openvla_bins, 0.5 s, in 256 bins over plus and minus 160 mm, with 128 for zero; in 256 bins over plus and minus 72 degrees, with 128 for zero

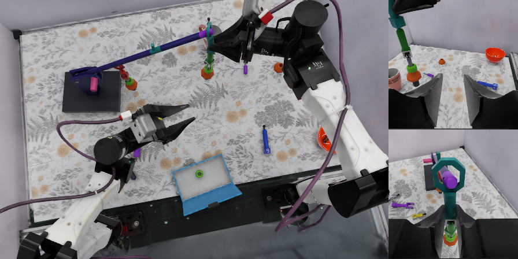R 46 -202 586, -98 -17 11, 19 -97 15, 14. L -17 -41 629, 88 -46 -14, 44 88 -16, 31. Camera 883, 0 -18 -98

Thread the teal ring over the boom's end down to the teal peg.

121 128 132 129 128 129 0 128 128 128 128 128 128 87
